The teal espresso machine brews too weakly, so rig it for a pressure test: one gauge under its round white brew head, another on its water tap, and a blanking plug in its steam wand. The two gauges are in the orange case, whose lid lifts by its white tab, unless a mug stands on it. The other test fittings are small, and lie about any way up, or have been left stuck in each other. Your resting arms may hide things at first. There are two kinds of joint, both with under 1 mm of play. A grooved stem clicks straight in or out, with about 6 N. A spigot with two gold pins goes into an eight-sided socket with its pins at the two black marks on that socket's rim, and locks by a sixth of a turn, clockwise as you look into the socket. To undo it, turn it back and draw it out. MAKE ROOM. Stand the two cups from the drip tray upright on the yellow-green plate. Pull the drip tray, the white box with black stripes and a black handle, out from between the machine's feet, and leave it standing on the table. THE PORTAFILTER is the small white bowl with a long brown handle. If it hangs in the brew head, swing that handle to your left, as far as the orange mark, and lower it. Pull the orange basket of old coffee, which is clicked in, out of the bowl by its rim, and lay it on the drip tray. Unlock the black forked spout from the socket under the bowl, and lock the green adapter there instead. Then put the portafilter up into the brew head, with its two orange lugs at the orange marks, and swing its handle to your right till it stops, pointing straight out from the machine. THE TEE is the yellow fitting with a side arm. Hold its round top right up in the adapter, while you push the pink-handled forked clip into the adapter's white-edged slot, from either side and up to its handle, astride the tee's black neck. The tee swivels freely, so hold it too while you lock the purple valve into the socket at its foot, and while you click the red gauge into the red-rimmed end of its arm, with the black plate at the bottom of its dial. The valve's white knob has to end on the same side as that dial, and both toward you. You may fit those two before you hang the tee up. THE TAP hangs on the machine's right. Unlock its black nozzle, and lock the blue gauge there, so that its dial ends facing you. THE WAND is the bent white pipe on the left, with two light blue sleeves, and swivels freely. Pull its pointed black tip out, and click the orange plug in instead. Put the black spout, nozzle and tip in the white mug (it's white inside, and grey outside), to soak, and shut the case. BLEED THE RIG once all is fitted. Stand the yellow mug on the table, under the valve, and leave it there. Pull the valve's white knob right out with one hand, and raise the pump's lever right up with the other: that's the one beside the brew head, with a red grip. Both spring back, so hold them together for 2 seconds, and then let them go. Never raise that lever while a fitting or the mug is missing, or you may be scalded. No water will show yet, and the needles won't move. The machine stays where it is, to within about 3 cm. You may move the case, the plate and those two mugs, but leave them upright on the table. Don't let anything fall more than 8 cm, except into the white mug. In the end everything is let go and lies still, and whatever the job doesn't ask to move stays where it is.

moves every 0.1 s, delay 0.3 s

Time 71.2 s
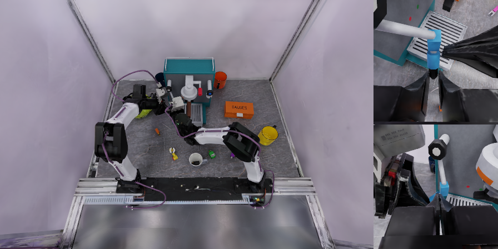C560 R476689393471498596596500529000 L469703393582548532539495408015

R493504509499497497500
R494505507499497497500
R497506506498498497500
R501505506498498497500
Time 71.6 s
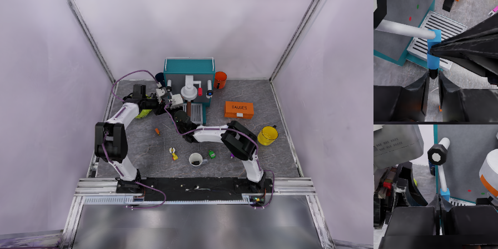C560 R475689396471497596596501529000 L469703393582548532539495408015

R502505505498498497500
R503504504499498497500
R503504503499499497500
R503504502499500497500
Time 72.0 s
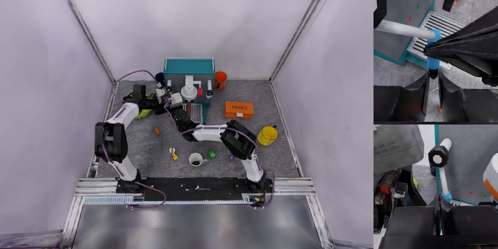C560 R474689397469498595595501531000 L469703393582548532539495408015

R503504502499500497500
R503504502499500497500
R503504502499500497500
R503504502499500497500
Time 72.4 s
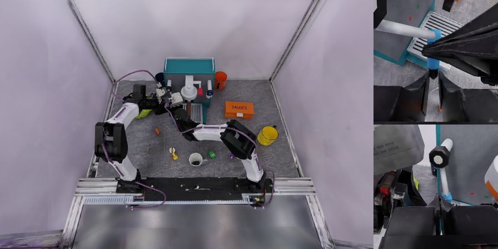C560 R474689398468498595595501532000 L469703393582548532539495408015

R503503501499501497500
R503502501
R503501501
R504500501
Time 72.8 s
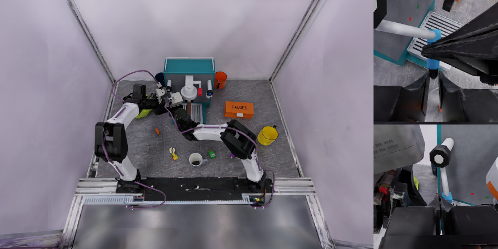C560 R473690398467498594594500533000 L469703393582548532539495408015

R504499501
R503499501
R503499501
R503499501
